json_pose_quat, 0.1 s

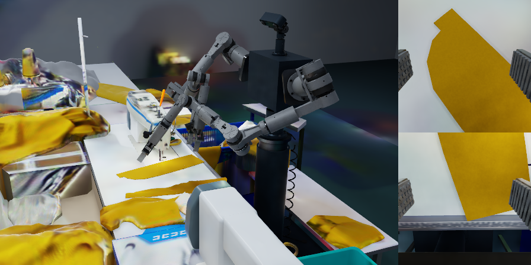R 332 -77 86, 21 0 -98, -1 -100 0, 81. L 572 -56 85, 50 -27 -82, -48 -88 0, 81. Camera 946 1672 838, -33 -88 -34, -94 35 0
{"right": {"position": [0.332, -0.077, 0.086], "rotation": [0.000, -0.994, 0.006, -0.107], "gripper": 0.081}, "left": {"position": [0.572, -0.056, 0.085], "rotation": [0.075, 0.924, -0.237, 0.290], "gripper": 0.081}}

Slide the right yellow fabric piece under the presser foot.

{"right": {"rotation": [0.001, -0.994, 0.006, -0.107]}, "left": {"position": [0.573, -0.054, 0.085], "rotation": [0.074, 0.925, -0.232, 0.291]}}
